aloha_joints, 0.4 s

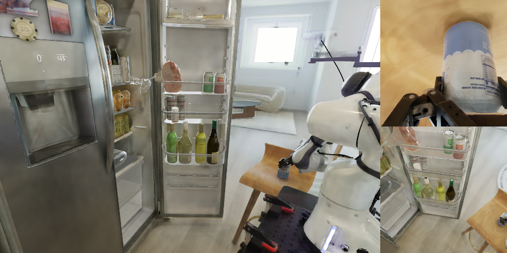R joints -103 66 22 -108 -43 201 -19, 254 -616 667, 51 -39 -77, 60 80 0, 67. Camera 62 631 1266, 56 -77 -31, -80 -59 2
[-1.796, 1.159, 0.385, -1.881, -0.748, 3.503, -0.329, 0.76]

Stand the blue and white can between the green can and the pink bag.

[-1.789, 0.873, 0.423, -2.114, -0.698, 3.491, -0.248, 0.30]
